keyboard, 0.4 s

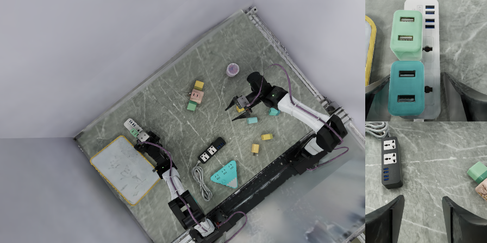R 219 1192 124, -79 30 -53, -55 2 83, 53. L -200 1321 25, -65 42 63, 70 1 72, 61. Camera 1347, 0 100 8, 100 0 0

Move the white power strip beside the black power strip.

R> x1 L> a2 f9 w2 x27
